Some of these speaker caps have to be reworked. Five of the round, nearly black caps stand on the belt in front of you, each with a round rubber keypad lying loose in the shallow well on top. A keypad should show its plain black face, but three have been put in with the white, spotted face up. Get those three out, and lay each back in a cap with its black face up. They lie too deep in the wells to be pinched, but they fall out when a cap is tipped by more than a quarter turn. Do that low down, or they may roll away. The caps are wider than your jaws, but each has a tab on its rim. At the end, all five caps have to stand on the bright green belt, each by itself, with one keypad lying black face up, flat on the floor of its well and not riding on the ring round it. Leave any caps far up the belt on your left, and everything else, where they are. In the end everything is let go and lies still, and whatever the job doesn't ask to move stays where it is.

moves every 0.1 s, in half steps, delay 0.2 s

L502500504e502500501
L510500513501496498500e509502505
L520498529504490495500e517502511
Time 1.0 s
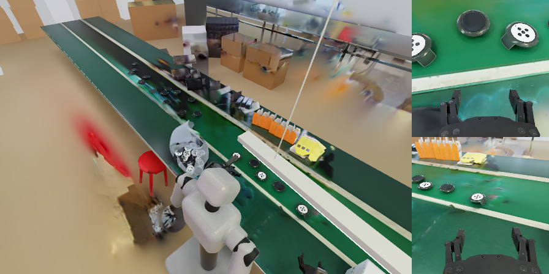C544 R634777322547525585588497452073e529789272 L564817479568561540552498415073e456806415

L530498538506486492500e524502515
L536500548506482492500e533502520
L538502555505478491500e539502525
L537502562505474491500e545500527
L533506564504470493500e550498531
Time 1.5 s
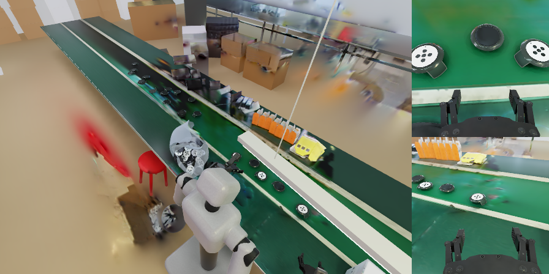C544 R634777322547525585588497452073e529789272 L571817491565554554565498424073e462806419

L528508563502466494500e553496534
L521512559500462497500e554494535
L510516553498462499500e554490532
L502518548497462500500e550488531
L489522541496460502500e548486530
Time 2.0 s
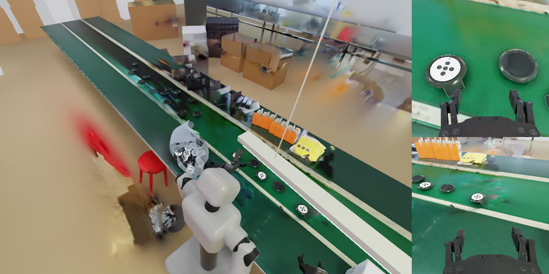C544 R634777322547525585588497452073e529789272 L575820508545551573586496449073e474805426

L486520533496462505500e545486527
L481520523495466506500e541484526
L480516515495470506500e535486521
L481514510496474505500e530488517
L486510504496482505500e521490512
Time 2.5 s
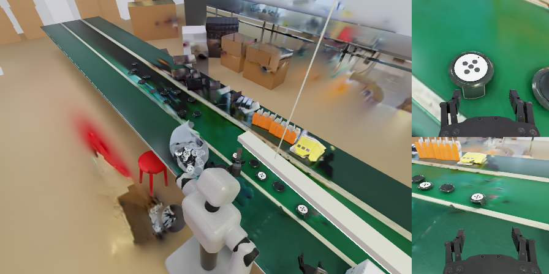C544 R634777322547525585588497452073e529789272 L569826516516556581598498482073e484802433

L490506502497490503500e514494509
Le506496505
hold
hold
hold
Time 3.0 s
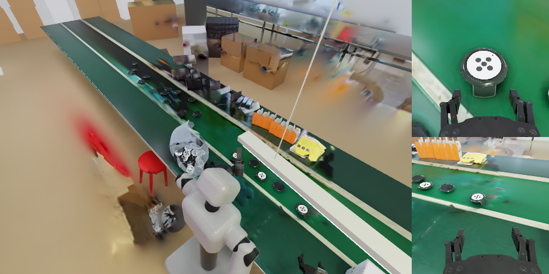C544 R634777322547525585588497452073e529789272 L567827516508557581600500490073e487801435

hold
L499514510500500500495
L500530518500500500495
L499532517502500501493
L500526513e510506482
L501518506500500500495e512508476
L498520496
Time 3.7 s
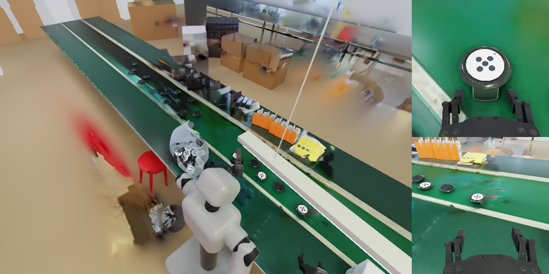C544 R634777322547525585588497452073e529789272 L567832520508556583599500490065e488800435

L497512497499500502460
L498508499499500502460
L498508496497500500460
L498508496497500500463
L498508496499500502463
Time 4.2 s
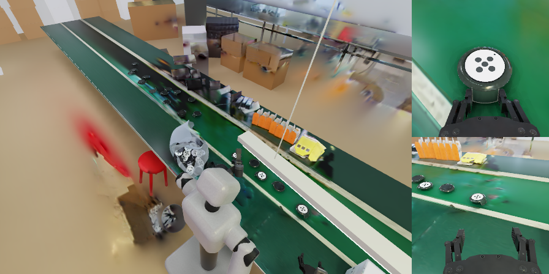C544 R634777322547525585588497452073e529789272 L568833520508556582600500490038e489801433

L498508496499500502463
L498498496500508500490
L499490494501514498490
L501478496507526501490
L504468495512534502490e437506507
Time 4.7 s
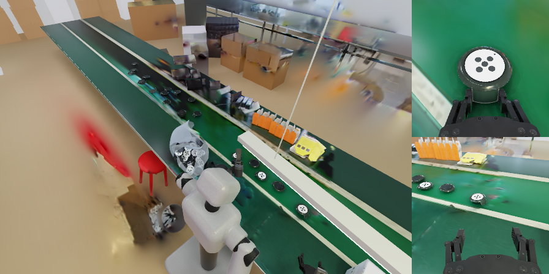C544 R634777322547525585588497452073e529789272 L567833519512557581599499486038e485801433

L501466496513536503490e430500512
L501468493513536503490
L501464493514536502490
L503466487514538502490
L502466488516538503490
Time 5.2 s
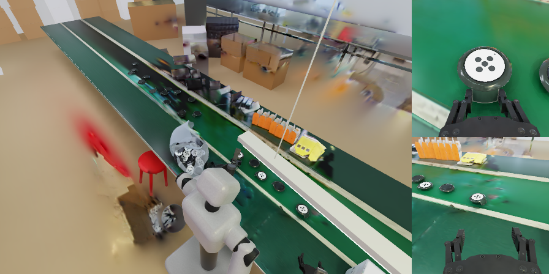C544 R634777322547525585588497452073e529789272 L569826517538550578589504455038e469800438

L503468487516538503490
L504466485516536503490
L503466484517536504490
L504466483519536503490
L504468483517536501490
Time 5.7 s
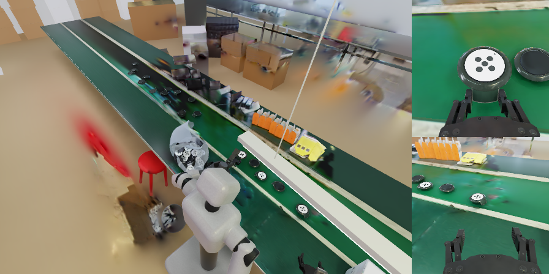C544 R634777322547525585588497452073e529789272 L570819513562542566568513428038e453792445

L502480488510522501490
L498492499504506501490
L503496497
L503494497
L503494497
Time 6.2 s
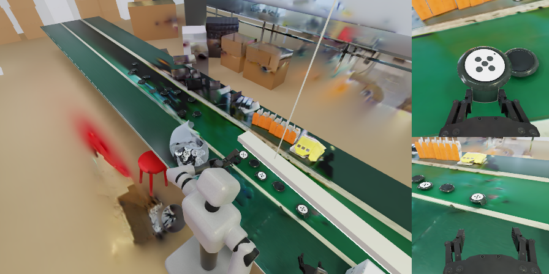C544 R634777322547525585588497452073e529789272 L570816511571538559557518420038e446786450

L503494497
L503496500
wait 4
L500498500534516525490
L500500500566534552490
L501502498572540563490
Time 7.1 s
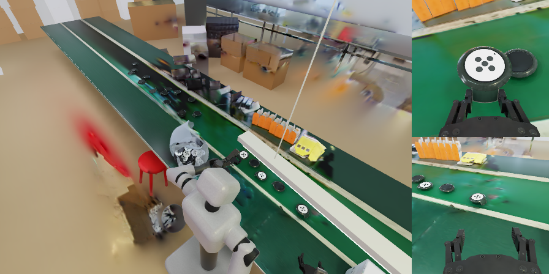C544 R634777322547525585588497452073e529789272 L571815511571537559551531420038e446783452

L501500498575540563490
L501498498574540561490
L501500498574538561490
L502496501575538560490
L501498498572538560490
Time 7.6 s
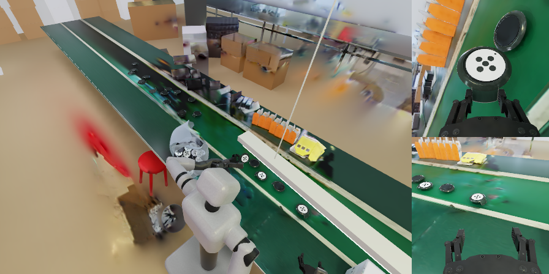C544 R634777322547525585588497452073e529789272 L571815511571537559487590459038e446769463

L500498500572538560490
L502496501574538561490
L502498501551526542490
L502498501528516523490
L499500502514508512490
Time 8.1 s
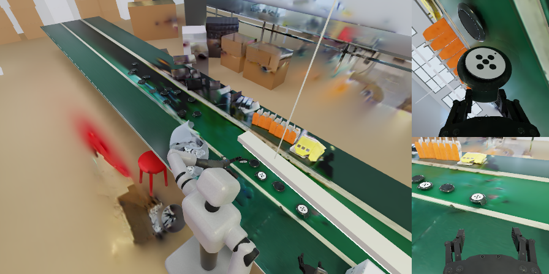C544 R634777322547525585588497452073e529789272 L571815510572537559439574528038e449760469

hold
hold
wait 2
L500500503471484476490
L502500501443470453490
L501500498435466446490
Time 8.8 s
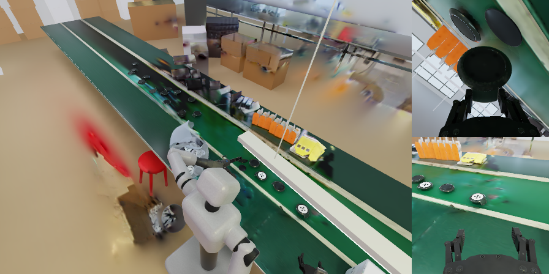C544 R634777322547525585588497452073e529789272 L571815511571538559440576524038e449760468

L500502497434466445490
L500500497434466445490
L501500496435466446490
L503500497435466446490
L501500496434466445490
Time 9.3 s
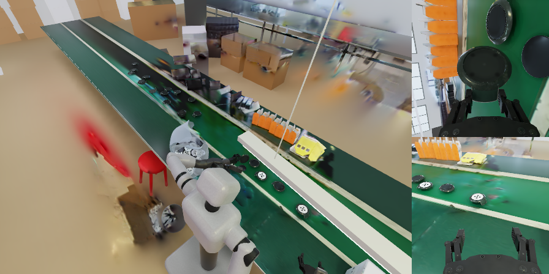C544 R634777322547525585588497452073e529789272 L571815511571538559488590457038e446767464

L498500499434464445490
L498502499434464445490
L500502500434464445490
L499502502434464445490
L494512510457464467490
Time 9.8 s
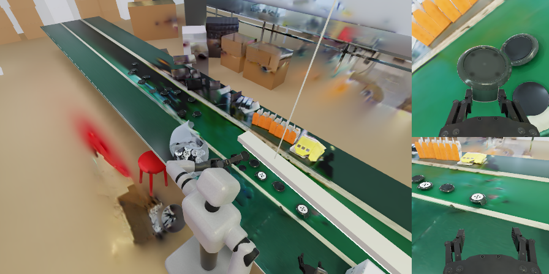C544 R634777322547525585588497452073e529789272 L571815510572538559545540420038e446779456

L490524518479464491490
L494528513484464497490
L498522514485464496490
L500520516485464496490
L498522514485464496490
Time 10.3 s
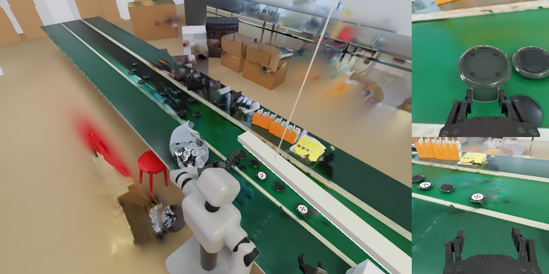C544 R634777322547525585588497452073e529789272 L569820514556543571574513434038e454791447

L500522513487462494490
L499524510487462494490
L501524508487464494490
L499524510487464494490
L501524508487462494490
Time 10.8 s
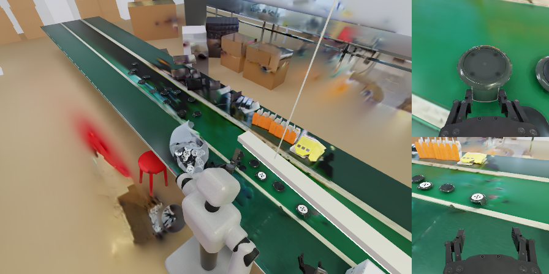C544 R634777322547525585588497452073e529789272 L568826518531550581592504462038e471799439

L501524506488462495490
L502520504491472498490
L502514501494480501490
L499514502497488500490e532502477
L503516500e518506478
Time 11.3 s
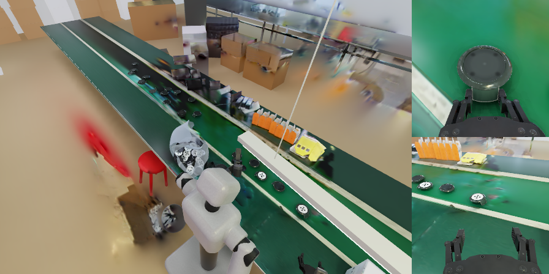C544 R634777322547525585588497452073e529789272 L567832519509557582599500489038e486801434

L500516497496500499514
L497510497497500500508
L497504497500500500506
L497504497
L497506497
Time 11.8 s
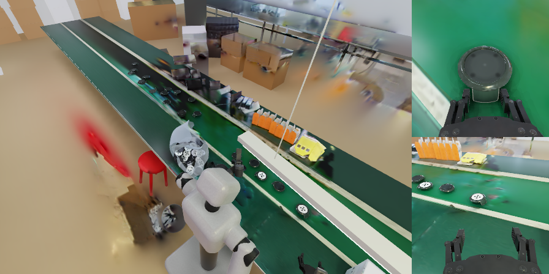C544 R634777322547525585588497452073e529789272 L568833520508557582599500490046e489801432

L497506497
L498488490499498502527
L497472482499500502527
L502442478500500497517
L500424482
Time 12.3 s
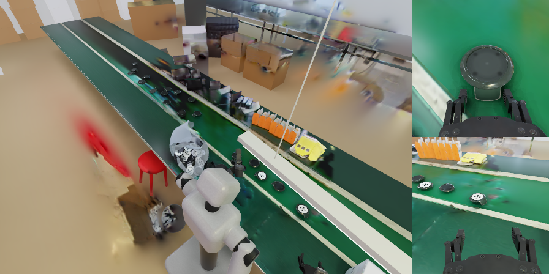C544 R634777322547525585588497452073e529789272 L567831518508557582599501490069e490802431

L503448490e515504482
L504478498e513504482
hold
hold
hold
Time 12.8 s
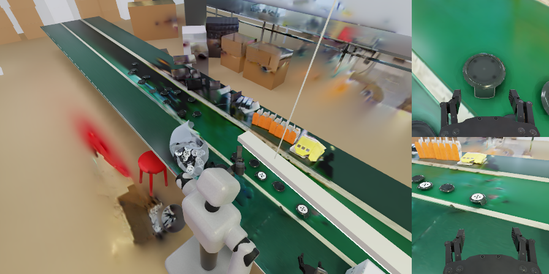C544 R634777322547525585588497452073e529789272 L567822515508557582600500491072e491802429

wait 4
L505504497496506502500e496500505
L523514488488522505500e488498514
L539520475481540507500e478496526
L545518459477552509500e472492534
L542514446477556509500e471490535
L532508446481548507500e474490531
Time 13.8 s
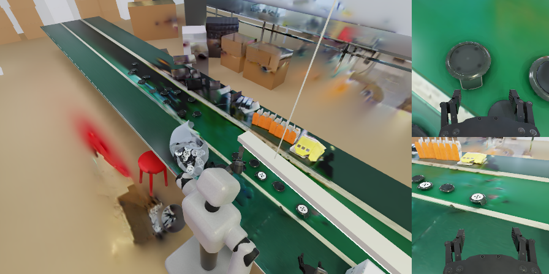C544 R634777322547525585588497452073e529789272 L574826509525569568593502464072e488802432

L515502463488530505500e483492520
L506496487496512502500e494496510
L503496500
L502496501
hold
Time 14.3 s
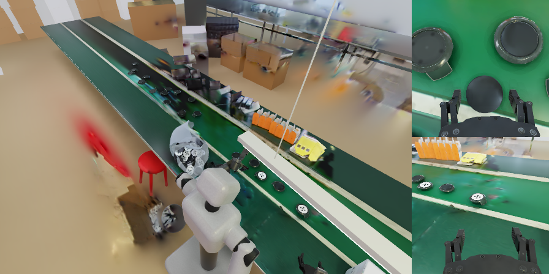C544 R634777322547525585588497452073e529789272 L578828501537577553582500443072e484800437

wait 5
L502512501
L500526503
L497530503
L496530499
L497526497e485496511
L496522499e486494514
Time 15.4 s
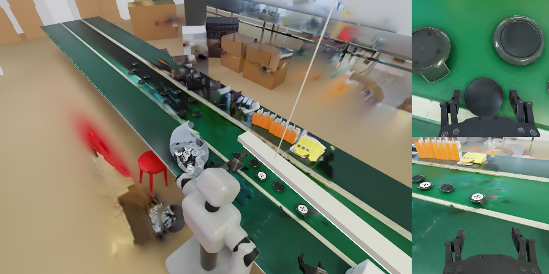C544 R634777322547525585588497452073e529789272 L579832501538576553582499443072e482800438

L496512502500500503479
L499506502500500500479
L497506500499500502486
L496506499499500502491
L497506497499500502491
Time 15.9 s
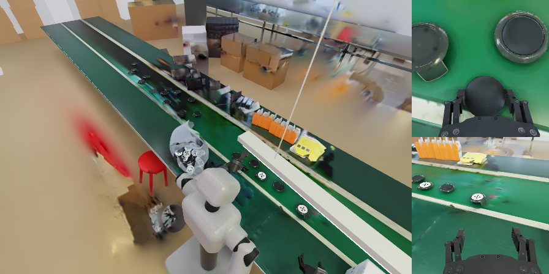C544 R634777322547525585588497452073e529789272 L579834501538576553582499443062e481799439

L497506497499500502491
L497466500
L498424499
L506432502
L509468505502500494490
L502494501
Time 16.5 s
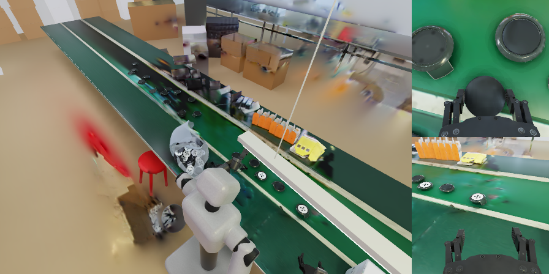C544 R634777322547525585588497452073e529789272 L578825501536577552582500443062e483799439

L502496501
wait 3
L496498517503494500490e502500501
L481502557507476495490e504498501
L465502598513460490490e509498502
L454500615517456488490e510496503
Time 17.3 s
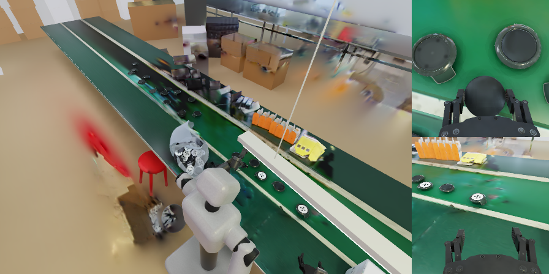C544 R634777322547525585588497452073e529789272 L577825506534575557586500449062e484799439

L454500602518460491490e510496503
L468500567512474495490e509496502
L489500525504492498490e506498499
L499500504
hold
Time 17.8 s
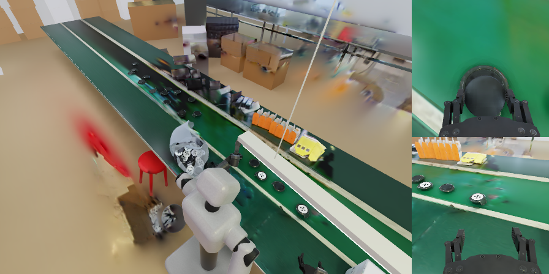C544 R634777322547525585588497452073e529789272 L567824527520564574597499475062e486798440

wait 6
L507506519
L512512539
L507514529
L499516510
L496514492
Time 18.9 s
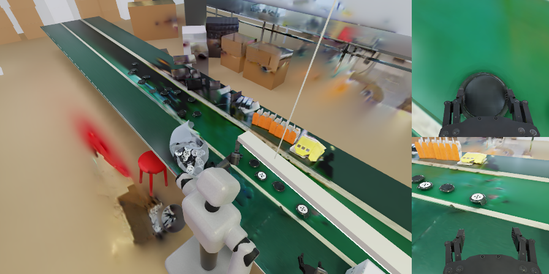C544 R634777322547525585588497452073e529789272 L569826532520565574597499475062e487797442

L493506484
L494504485
L498504490
L499504494500500500514
L498504496500500500512
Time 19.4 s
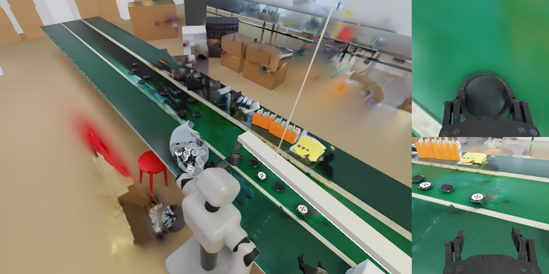C544 R634777322547525585588497452073e529789272 L569827530520564574597499475062e487797441

L498504496500500500509
L500504497
hold
hold
hold
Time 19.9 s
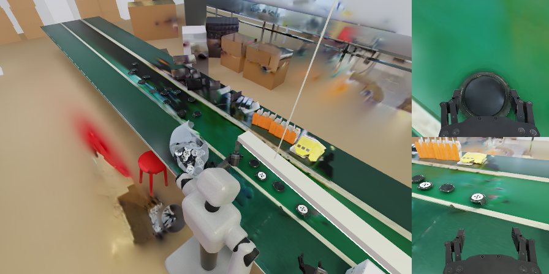C544 R634777322547525585588497452073e529789272 L568828530520564574597499475072e487798440

L496458489
L494412479
L500430487e520504485
L504472498e516504487
hold
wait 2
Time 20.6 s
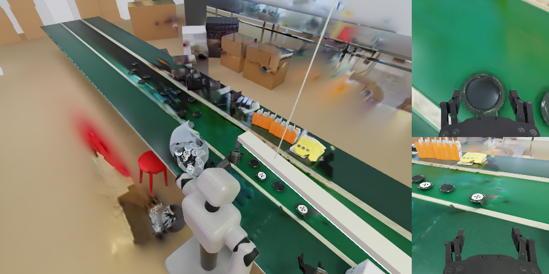C544 R634777322547525585588497452073e529789272 L568817527520564574597499475072e489798439

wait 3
L510498498498502499500e503498503
L539496491500512497500e505492509
L579490477499526494500e509484520
L607486462498538496500e512476533
L623484449498546496500e515468541
L629488433495552496500e514462546
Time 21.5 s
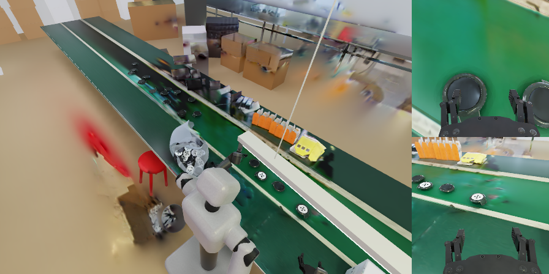C544 R634777322547525585588497452073e529789272 L582816521535565568591495458072e490795443

L621496421493556499500e513456550
L603504417492556501500e512450551
L580512416489552504500e509446552
L554520423488548508500e507444550
L531522435487544510500e506442546
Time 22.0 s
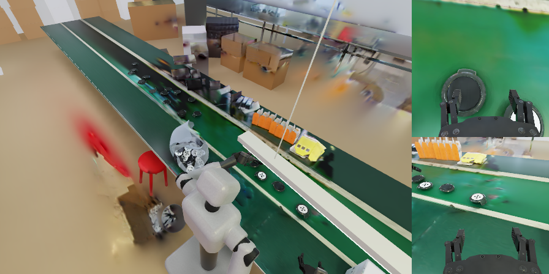C544 R634777322547525585588497452073e529789272 L612817498564569535559486421072e493785454

L510524451484538510500e503442544
L491522467484530510500e499444538
L480516481485522511500e497448534
L475512492487516510500e497452529
L476506501488512508500e496460523
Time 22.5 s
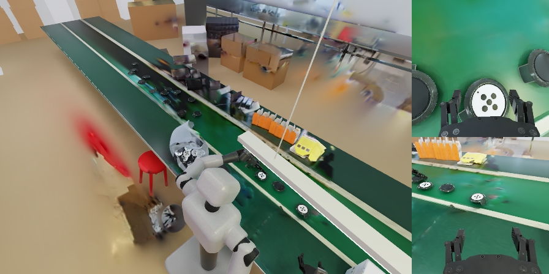C544 R634777322547525585588497452073e529789272 L615823483564577501531475408072e494772464

L478504508491506505500e497470516
L488498508495502503500e498482509
L494498508e499492504
L498498506
L499500504
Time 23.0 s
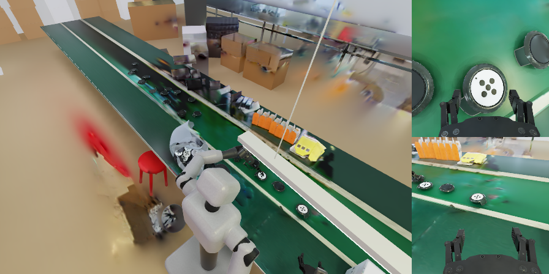C544 R634777322547525585588497452073e529789272 L611824482561579491527469409072e493766468

L499498504
L499498504
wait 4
L500514500500500500495
L501526498500500500495
L499534494
L498536490
L488524480
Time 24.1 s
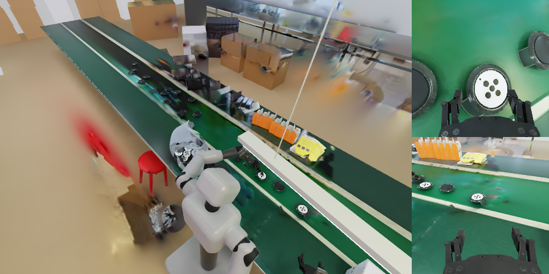C544 R634777322547525585588497452073e529789272 L611827483561579492527469409068e493766467

L482512469
L481504463
L485502462e475502505
L490502468e483498504
L492504478
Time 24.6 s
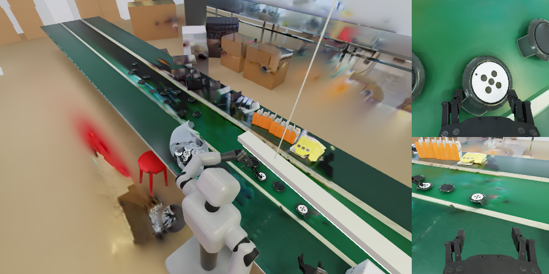C544 R634777322547525585588497452073e529789272 L608830476561579491527469409068e489768467

L493486489503502497500
L490476494504504495500
L487480503513512487500
L485494506519520480500
L476508504522522480500
